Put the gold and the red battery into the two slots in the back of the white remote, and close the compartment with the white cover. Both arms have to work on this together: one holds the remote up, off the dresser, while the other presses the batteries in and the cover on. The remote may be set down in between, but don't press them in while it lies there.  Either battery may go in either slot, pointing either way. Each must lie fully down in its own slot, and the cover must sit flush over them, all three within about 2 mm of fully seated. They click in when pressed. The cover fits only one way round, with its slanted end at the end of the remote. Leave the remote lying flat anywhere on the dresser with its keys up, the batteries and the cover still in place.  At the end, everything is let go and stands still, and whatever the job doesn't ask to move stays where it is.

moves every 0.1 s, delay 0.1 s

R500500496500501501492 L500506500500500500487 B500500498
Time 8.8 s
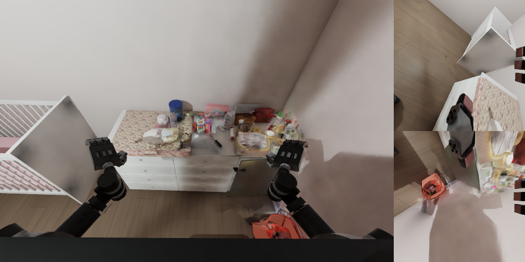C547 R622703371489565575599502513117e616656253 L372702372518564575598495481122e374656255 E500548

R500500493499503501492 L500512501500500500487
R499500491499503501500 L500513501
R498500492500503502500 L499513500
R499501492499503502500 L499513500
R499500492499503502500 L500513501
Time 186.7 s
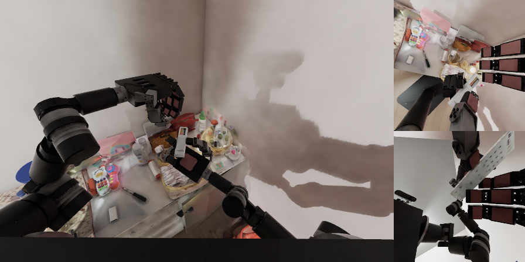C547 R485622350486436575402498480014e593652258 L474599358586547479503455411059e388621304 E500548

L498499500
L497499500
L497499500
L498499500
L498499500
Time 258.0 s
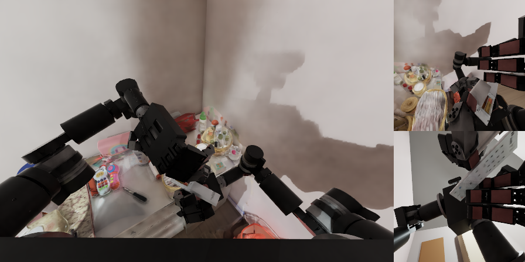C547 R502621301437423510479505402014e599642284 L494607320505588453404518524055e396598317 E500548

L499501493
L499501494
L499501495500499501500
L499501495
L499501496
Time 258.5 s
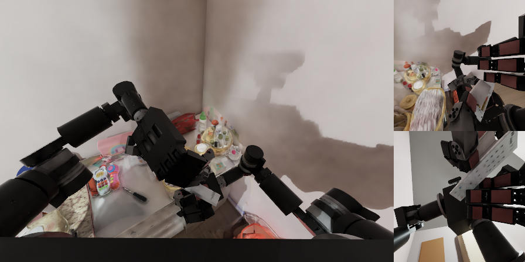C547 R502621301437423510479505402014e599642284 L493608317505588453404517522055e393600316 E500548

L499501496
L499501496
L499501497
L499501497500499500500
L500501497
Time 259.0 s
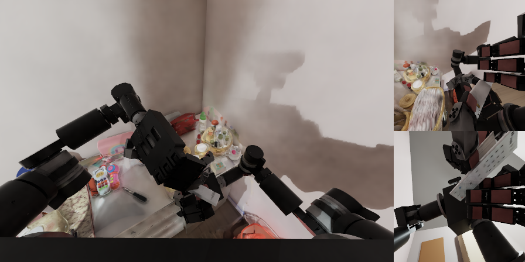C547 R502621301437423510479505402014e599642284 L493608315505588453404517522055e392602315 E500548

L500501498
L499501498
L499501498
L500501498
hold
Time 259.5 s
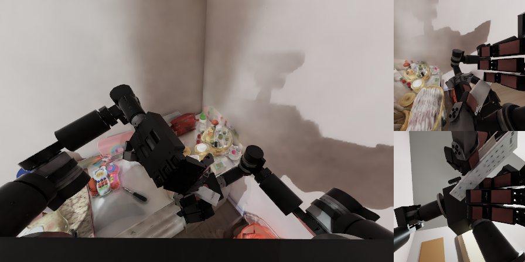C547 R502621301437423510479505402014e599642284 L492609314505588453404517521055e391603315 E500548

L499501499
L499502498
L499502498
L499502499
L500502499
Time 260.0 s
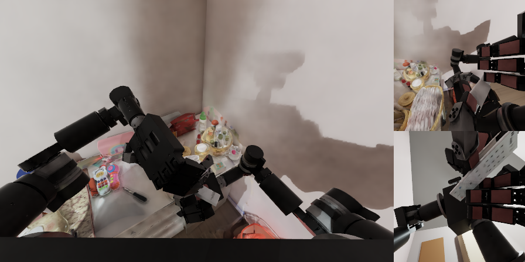C547 R502621301437423510479505402014e599642284 L492610313505588453404517521055e390604314 E500548

L500501499
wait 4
L500501500
L500502501
hold
L500502500
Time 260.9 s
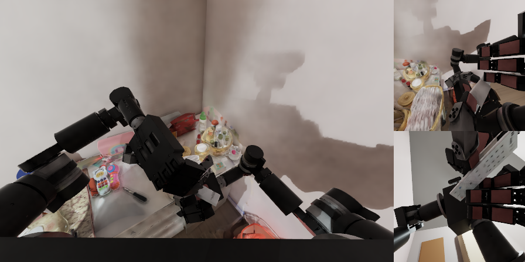C547 R502621301437423510479505402014e599642284 L492610313505588453404517521055e390605314 E500548

L500503500
L500503500
L500503500
L500503500
L500502500
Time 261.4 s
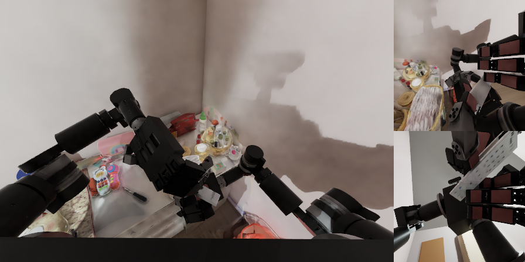C547 R502621301437423510479505402014e599642284 L492612313505588453404517521055e390605314 E500548

L500502500
L500502500
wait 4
L499501500
L499502499
hold
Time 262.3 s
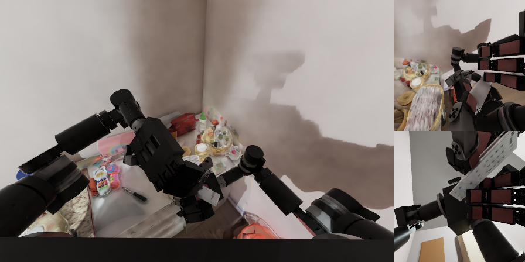C547 R502621301437423510479505402014e599642284 L492613313505588453404517521055e390606314 E500548

L500502500
L500502500
L500502500
hold
hold
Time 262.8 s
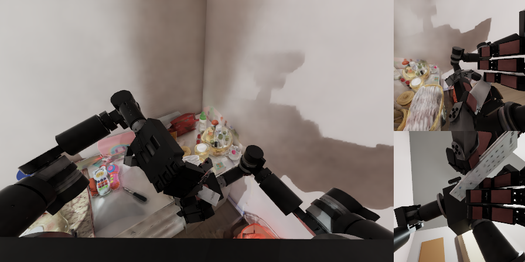C547 R502621301437423510479505402014e599642284 L492613313505588453404517521055e390606313 E500548

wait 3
L499501501
L498501501
L499500501500499501517
L500500501500499501517
hold
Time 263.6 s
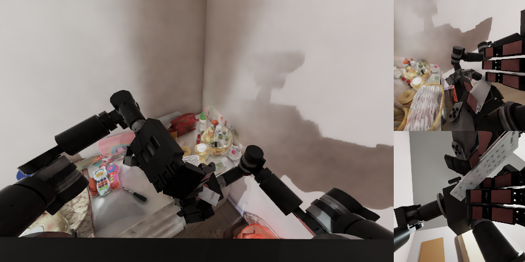C547 R502621301437423510479505402014e599642284 L492614313505588453403516520069e389606313 E500548

hold
hold
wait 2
L500500500500500500513
L500500500500500500513
hold
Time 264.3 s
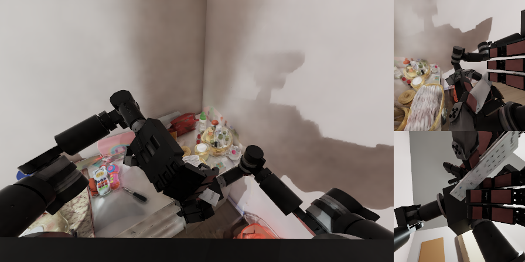C547 R502621301437423510479505402014e599642284 L492614313505588453403516520082e389606313 E500548

hold
hold
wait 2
L498492504500500500491
L497483508500500500491
L499485510500500499487
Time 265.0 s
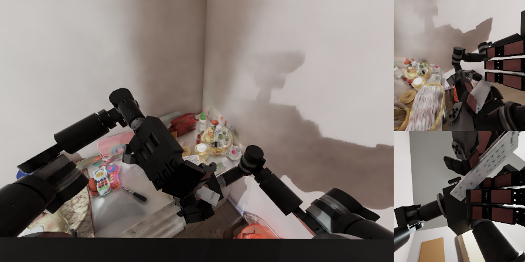C547 R502621301437423510479505402014e599642284 L491611314505588453403516520073e389605314 E500548

L500489511500500499486
L500494507
L500499502
hold
hold
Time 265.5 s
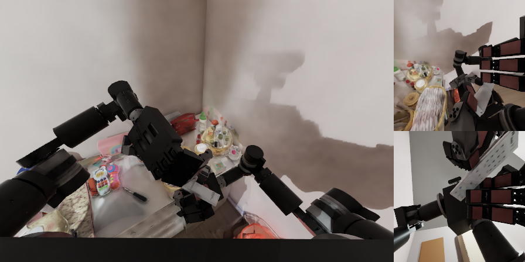C547 R502621301437423510479505402014e599642284 L491607318505588453403516520059e390601316 E500548

L498502497
L496504495
L495505495
L497504496
L497503497
L497503497
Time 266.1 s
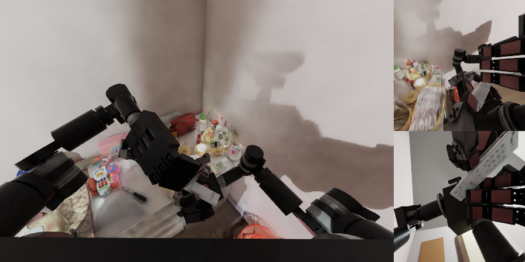C547 R502621301437423510479505402014e599642284 L489609315505588453403517520059e388603315 E500548

L497503497
L497503497
L497503498
L498502498
L499502499
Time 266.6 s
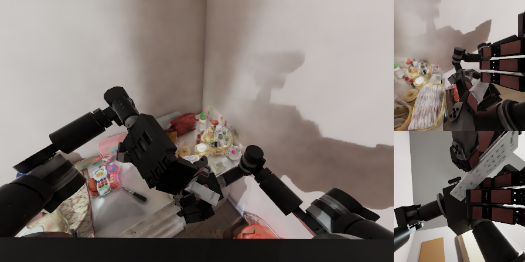C547 R502621301437423510479505402014e599642284 L487611314505588453403517520059e386605314 E500548

L499503499
L499503499
L500503500
L500502500
L500502500
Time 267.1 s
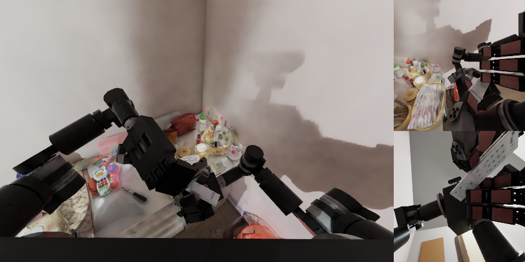C547 R502621301437423510479505402014e599642284 L487612314505588453403517520059e386606313 E500548

L500503500
L500502500
L500502500
L499503500
L499502500
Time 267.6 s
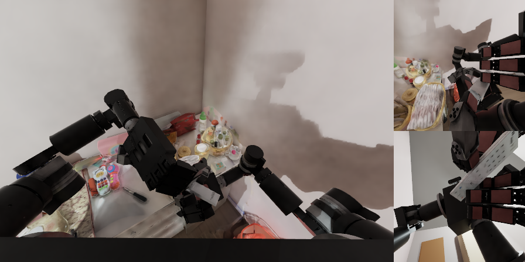C547 R502621301437423510479505402014e599642284 L487613314506588453404517520059e386607313 E500548

L500502500
L500503500
L500503500
L500503500
L500503500
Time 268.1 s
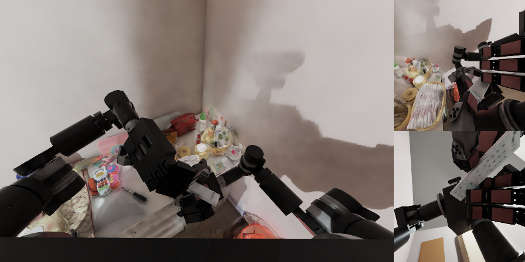C547 R502621301437423510479505402014e599642284 L487614314506588453403517520059e386607313 E500548

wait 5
L499499500
hold
L499499500
L498499500
hold
L499499501
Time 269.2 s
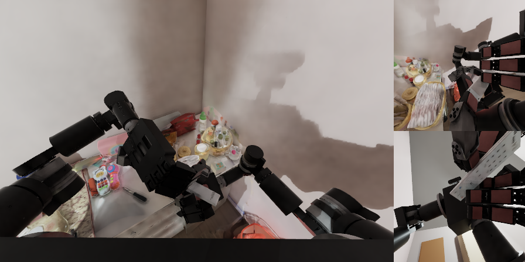C547 R502621301437423510479505402014e599642284 L486614314505588453403517520059e385607313 E500548

L498499501
L498500501
L498500501
L498500501
L498500501
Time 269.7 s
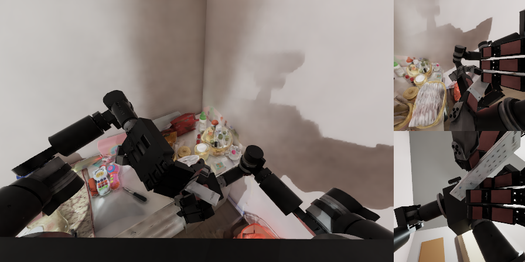C547 R502621301437423510479505402014e599642284 L485614314505588453403516520059e385607313 E500548

hold
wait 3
L500500499
L499501499
L499501499
L499501499
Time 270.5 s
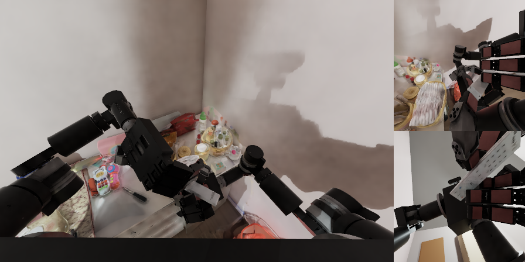C547 R502621301437423510479505402014e599642284 L485614314505588453403517520059e384608313 E500548

L499501500
L498501501
L498501501
L498500501
hold
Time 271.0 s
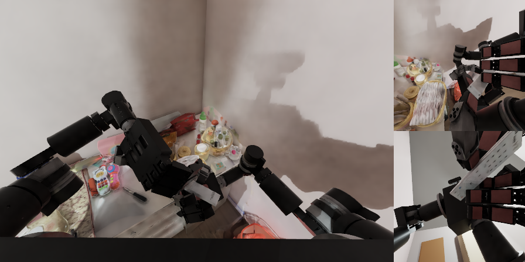C547 R502621301437423510479505402014e599642284 L484615314505588453403517520059e384608312 E500548

L499500500
L498501501
L498501501
hold
hold
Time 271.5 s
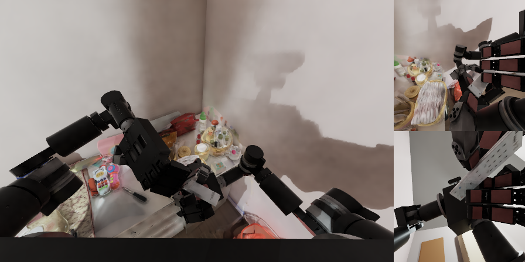C547 R502621301437423510479505402014e599642284 L483615315505588453403517520059e383607312 E500548

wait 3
L491484505500498500500
L481468510500495500500
L483480510501496500500
L488496507501497500500
L489499506500497500500
L488499507500497500500
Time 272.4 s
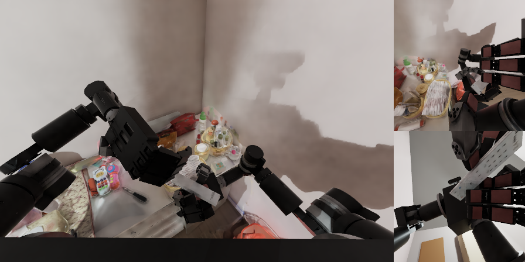C547 R502621301437423510479505402014e599642284 L476607318508588454402516514059e376605313 E500548

L488499507500496500500
L488499506500496500500
L488499506500497500500
L490499505
L490499505500498500500
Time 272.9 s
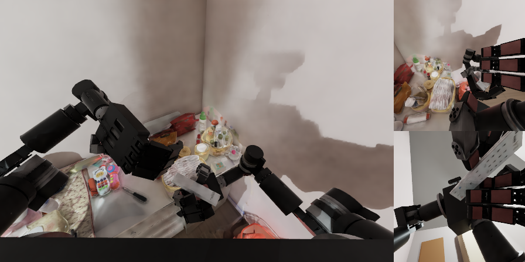C547 R502621301437423510479505402014e599642284 L469606322511588454402516508059e370606312 E500548

L489499506500496500500
L488499506500496500500
L488499507500497500500
L488499507500497500500
L488500506500497500500
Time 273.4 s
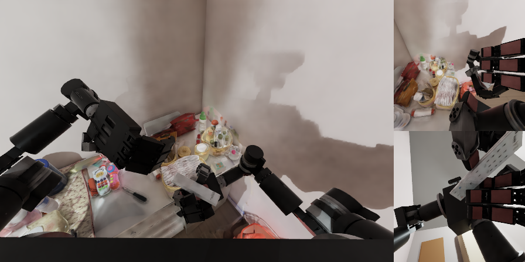C547 R502621301437423510479505402014e599642284 L463606325513588455401516502059e365606310 E500548

L488500506500497500500
L491499505500497500500
L491499505500497500500
L489499506500497500500
L488499507500497500500
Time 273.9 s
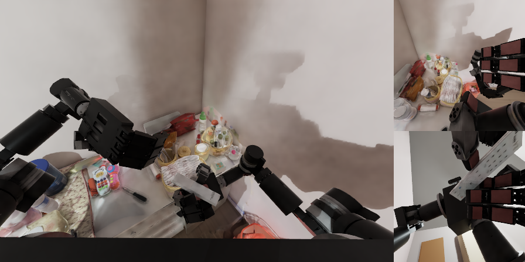C547 R502621301437423510479505402014e599642284 L457605328516588456401516497059e360606308 E500548

L488499506500497499500
L488499506500497499500
L488499507500497500500
L488499507500497500500
L490499505500497500500
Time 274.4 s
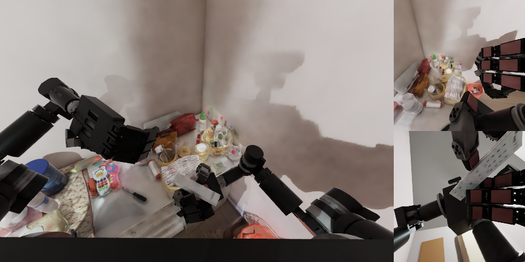C547 R502621301437423510479505402014e599642284 L451605331519588457402516491059e355606306 E500548

L490499505500497500500
L489500506500497500500
L489500506500497500500
L488499506500497500500
L488499506500497500500
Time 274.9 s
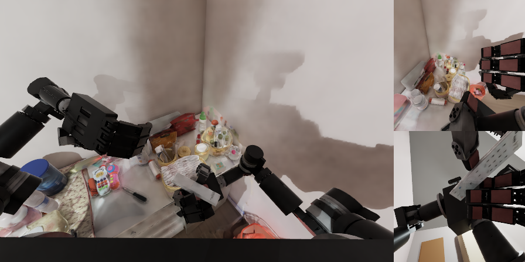C547 R502621301437423510479505402014e599642284 L444604335521588458403516485059e350606303 E500548

L488499506500496500500
L488499507500496500500
L490499505
L490499505500498500500
L489499506500497500500
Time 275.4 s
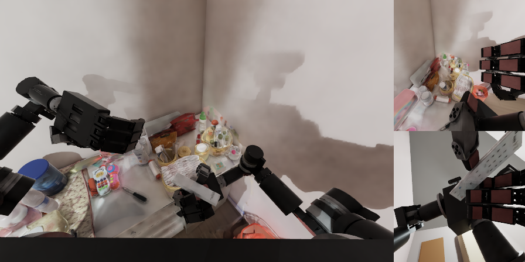C547 R502621301437423510479505402014e599642284 L438604338524588459404516479059e346606301 E500548

L488499506501496500500
L488499507501496500500
L488499507500497500500
L488499506500497500500
L489499506500497500500
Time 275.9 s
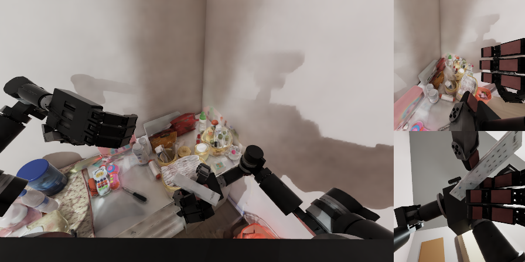C547 R502621301437423510479505402014e599642284 L431603342526588461405516473059e342605299 E500548

L491499505
L491500505500498500500
L491499505500497500500
L492499504
L493500504500498500500
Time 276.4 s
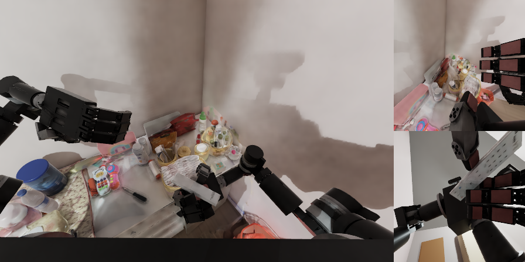C547 R502621301437423510479505402014e599642284 L426603344528588462406516469059e339604297 E500548

L494499503
L495499503500498500500
L495500503
L495500502
L496500502500499500500
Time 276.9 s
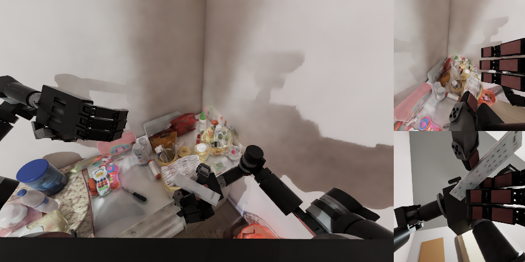C547 R502621301437423510479505402014e599642284 L423602346529588463407516466059e337604296 E500548

L496499502
L497500502500499500500
L497500502
L497500502
L498499502500499500500
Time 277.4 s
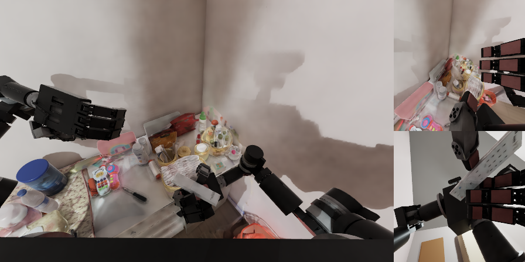C547 R502621301437423510479505402014e599642284 L421602347529588463408516464059e336604296 E500548

L498499501
L498500501
L498500501500499500500
L498500501
L498500501
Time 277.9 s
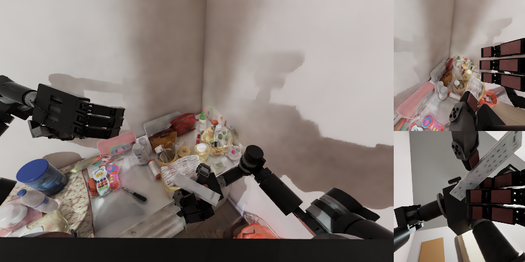C547 R502621301437423510479505402014e599642284 L420602348530588464408516463059e336603295 E500548

L498500501
L498500501500499500500
L498499501
L498500501
L498500501
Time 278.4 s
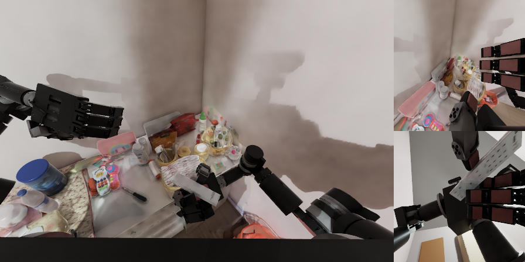C547 R502621301437423510479505402014e599642284 L419602348530588464409516462059e335603295 E500548

hold
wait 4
B498504505
B496508511
B495512516
B493515519
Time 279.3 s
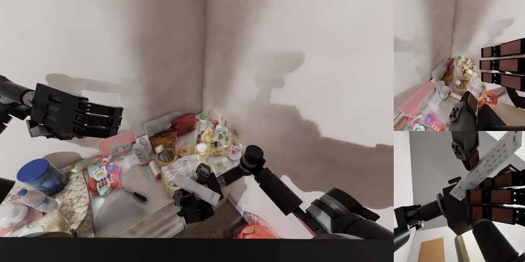C547 R502621301437423510479505402014e598642284 L418602348530588464409516462059e334603294 E500548

B493517522
B493518523
B493519524
B493519524
B493519524
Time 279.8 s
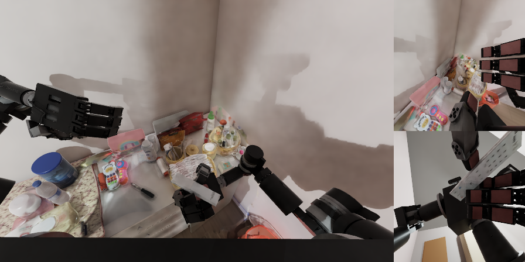C547 R500622298437423510479505402014e597643280 L416603345530588464409516462059e333604292 E500548

B494519524
B494519524
B494519524
B494519524
B494519524
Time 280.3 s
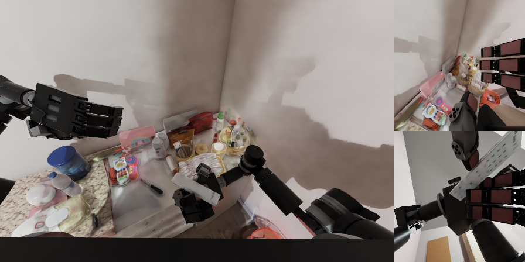C547 R500620302437423510479505402014e597641284 L417601349530588464409516462059e333602296 E500548

B494518525
B493518525
B493518525
B493519525
B494519524
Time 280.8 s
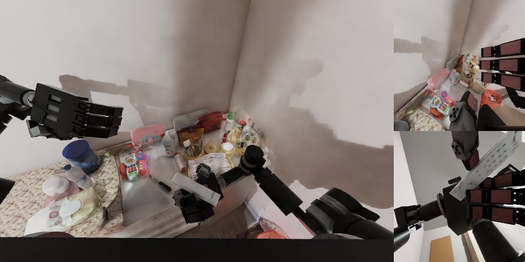C547 R499623299437423510478505403014e596644280 L416603347530588464408516463059e332605294 E500548

B494519524
B494519524
B494519524
B494519525
B494519525
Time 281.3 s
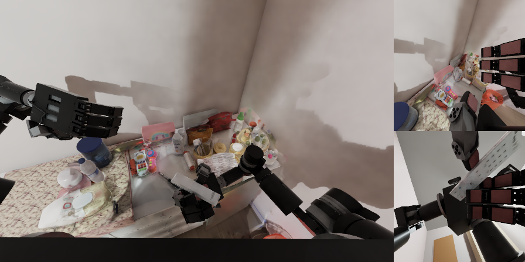C547 R500621300437423510479505402014e597642282 L417601347530588464409516462059e333602294 E500548

B494519525
B494518524
B494518524
B493518524
B493518524
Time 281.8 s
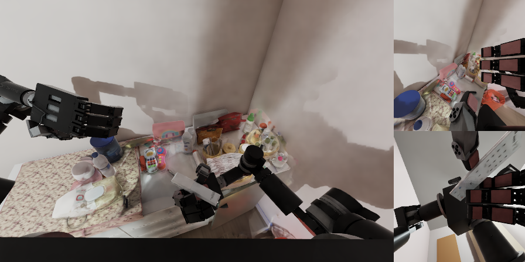C546 R501621301437423510479505402014e598642284 L417602348530588464409516462059e334603295 E500548

B493519525
B493519525
B492518525
B492518525
B492518524
